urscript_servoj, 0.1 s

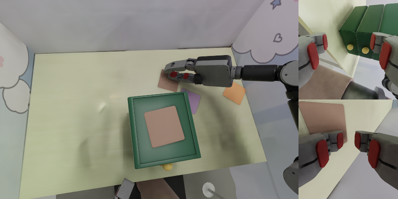R joints -63 106 -97 71 27 -67 34, 573 -90 38, 37 67 -64, 31 56 77, 33. L joints -94 -93 -74 -92 27 147 121, 139 136 91, 75 -50 -44, 36 -24 90, 106. Camera 285 102 629, 26 -14 -95, -11 -99 12
servoj([-1.1080, 1.8558, -1.6896, 1.2326, 0.4760, -1.1709, 0.5961]) # right
rq_move(175) # right
servoj([-1.6407, -1.6315, -1.2870, -1.6104, 0.4799, 2.5668, 2.1196]) # left
rq_move(0) # left

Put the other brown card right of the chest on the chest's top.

servoj([-1.1031, 1.8523, -1.6897, 1.2130, 0.4833, -1.1584, 0.5899]) # right
rq_move(156) # right
servoj([-1.6373, -1.6318, -1.2856, -1.6114, 0.4810, 2.5626, 2.1177]) # left
rq_move(1) # left
